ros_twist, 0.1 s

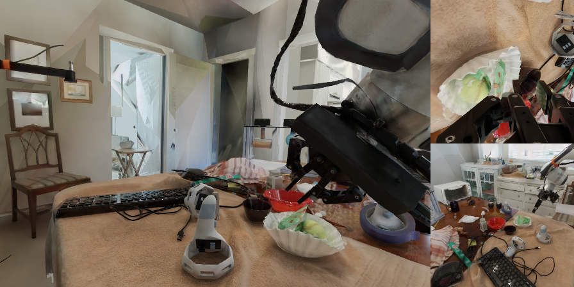R 549 -202 150, 22 64 -74, -19 77 61, 25. Camera 172 -384 267, 67 74 -9, 74 -67 3

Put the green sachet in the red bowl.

twist: {linear: {x: 0.005, y: -0.013, z: -0.044}, angular: {x: 0.07, y: -0.01, z: 0.03}}
gripper: {position: 0.025}
